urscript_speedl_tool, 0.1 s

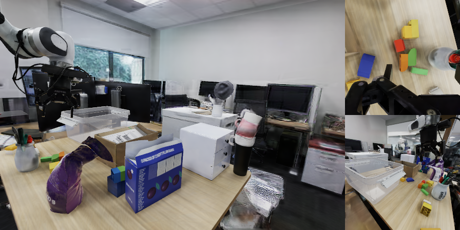R -442 172 641, 8 94 -35, -83 -13 -55, 87. Camera 359, 1 21 98, 100 -6 0

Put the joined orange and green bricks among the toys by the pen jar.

halt
